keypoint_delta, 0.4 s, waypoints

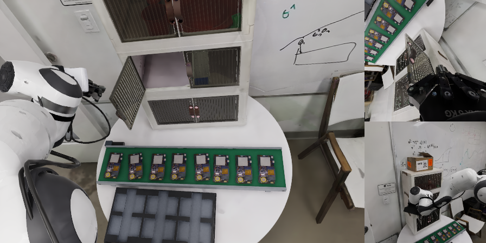R -378 669 575, 24 83 51, -70 -22 68, 0. Camera 1166, -13 84 53, 99 15 0

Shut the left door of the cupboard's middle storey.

R546500483498496505504498499
